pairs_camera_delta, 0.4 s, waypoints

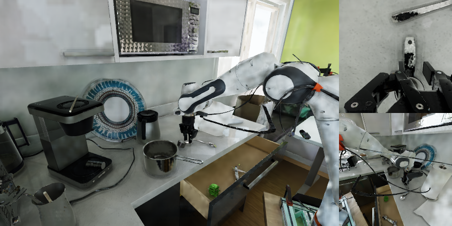R 111 163 991, 2 94 35, 60 27 -75, 37. Camera 547, 0 -93 -36

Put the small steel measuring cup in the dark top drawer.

position x=-2 y=+18 z=+9 rotation rx=+0.8 ry=-0.4 rz=+0.6 grip=+1
